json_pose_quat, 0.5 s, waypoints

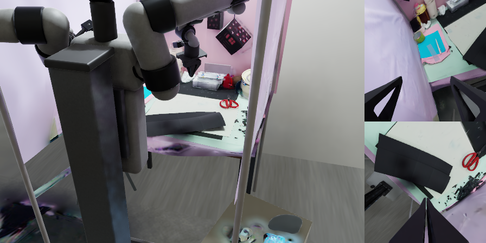R 387 -121 241, 19 6 -98, 74 -67 10, 1. L 276 266 315, 78 2 -63, -30 -87 -40, 89. Camera -730 -434 720, 82 26 -52, 30 -95 0
{"right": {"position": [0.387, -0.121, 0.241], "rotation": [0.010, 0.907, 0.409, 0.099], "gripper": 0.001}, "left": {"position": [0.276, 0.266, 0.315], "rotation": [0.121, -0.873, 0.229, -0.413], "gripper": 0.089}}

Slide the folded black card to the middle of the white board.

{"right": {"position": [0.359, -0.098, 0.171], "rotation": [-0.013, 0.884, 0.463, 0.060], "gripper": 0.000}}
